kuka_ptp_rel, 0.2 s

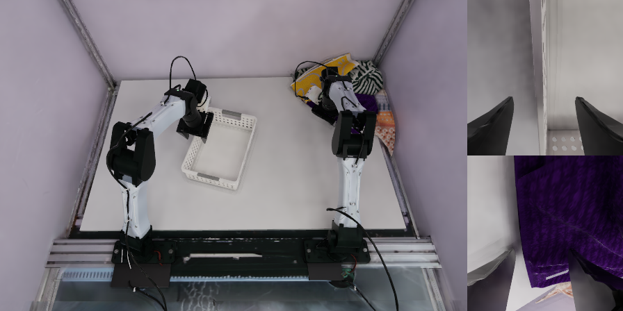R joints -3 146 127 -57 13 -55, 528 -400 21, 24 -24 -94, 73 -59 34, 50. L joints -21 119 97 -52 -2 -4, 406 158 74, 26 -7 -96, -28 -96 0, 61. Camera -182 -7 953, 50 2 -87, 0 -100 -3

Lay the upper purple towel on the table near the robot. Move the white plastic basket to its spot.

R: PTP_REL {A1 0.01, A2 -0.05, A3 -0.70, A4 0.65, A5 0.00, A6 0.03}
R: GRIP(49.8)
L: PTP_REL {A1 -0.02, A2 0.22, A3 -0.24, A4 0.42, A5 0.02, A6 0.08}
L: GRIP(60.1)
